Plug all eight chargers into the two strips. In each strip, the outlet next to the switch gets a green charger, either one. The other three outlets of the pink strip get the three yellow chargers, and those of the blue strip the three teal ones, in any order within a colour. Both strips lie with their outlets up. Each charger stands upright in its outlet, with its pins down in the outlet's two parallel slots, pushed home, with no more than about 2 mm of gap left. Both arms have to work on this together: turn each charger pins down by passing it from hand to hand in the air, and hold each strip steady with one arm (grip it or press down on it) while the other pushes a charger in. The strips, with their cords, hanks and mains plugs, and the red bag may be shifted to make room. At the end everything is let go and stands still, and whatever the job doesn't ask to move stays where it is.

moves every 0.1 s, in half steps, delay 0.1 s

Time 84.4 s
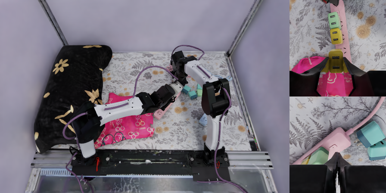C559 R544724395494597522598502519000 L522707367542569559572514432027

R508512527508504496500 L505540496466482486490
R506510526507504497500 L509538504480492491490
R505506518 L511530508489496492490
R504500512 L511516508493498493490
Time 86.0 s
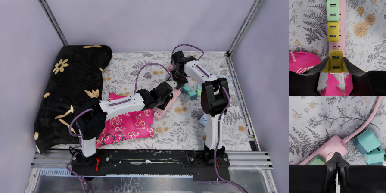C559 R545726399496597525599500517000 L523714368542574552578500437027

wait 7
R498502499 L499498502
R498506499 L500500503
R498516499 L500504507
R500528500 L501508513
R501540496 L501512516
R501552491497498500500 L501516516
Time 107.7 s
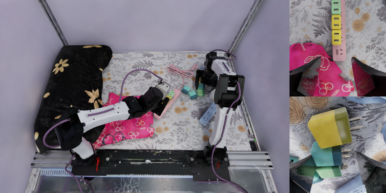C559 R589738404505599514598498479078 L515704360548564560577502436061

R486506510505494503500
R486506510505494503500
R486506510505494503500
R486506510505494503500
R486506510505494503500
R486506510505494503460
R486506510505494503460
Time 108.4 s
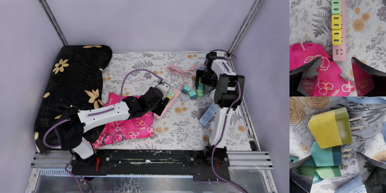C559 R589738404504599515598499480064 L515704360548564560577502436061

R490506508503494502460
R491506506502494501460
R491506506502494501460
R491506506502494501460
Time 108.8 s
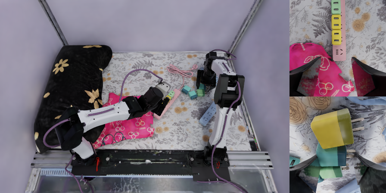C559 R589738404504599515598499480061 L515704360548564560577502436061

R491504506
R491504506
R491492506
R490480508
R491456509
R490432510
R483422503502506501490
R479420492502518501490
R460440462499542502490
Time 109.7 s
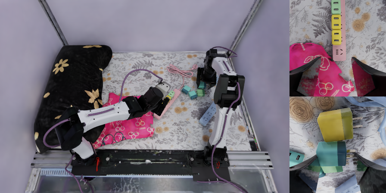C559 R588733405504599515598500479061 L515704360548564560577502436061

R447444443502564501490
R433444429504586501490
R428444425508600499490
R427448434512610496490
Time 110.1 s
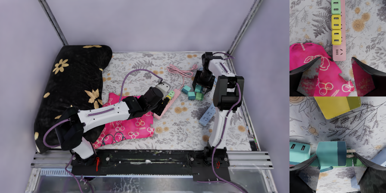C559 R577731392508599508584497446061 L515704360548564560577502436061

R428456435511616495490
R431462437511616495490
R436464438509616494490
R450464446508600496490
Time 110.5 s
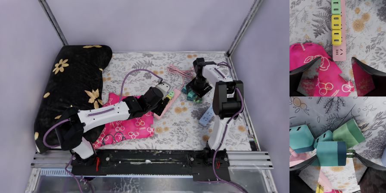C559 R566730384513599505553497415061 L515704360548564560577502436061

R463464455508586496490
R483472469505560496490
R499480477503542495490
R506498485502524494490
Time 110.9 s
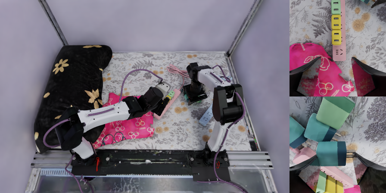C559 R561730379514599502524499403061 L515704360548564560577502436061

R508512489501514496490
R505524493503508495490
R506538495501506496490
R506544495499504494490
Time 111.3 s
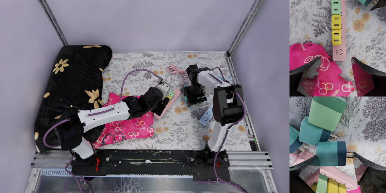C559 R561731378515599503519500402061 L515704360548564560577502436061

R506550495496504495490
R506550492496504495490
R506550492493504495490
R506550492493504495518
